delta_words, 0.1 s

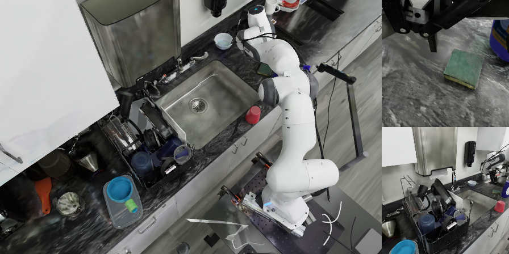R 404 1229 1102, 29 96 3, 1 3 -100, 87. Camera 1354, 0 89 46, 100 0 0

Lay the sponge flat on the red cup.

R left 3 down 5 tipnear 2 cw 2 tipleft 2 close 1
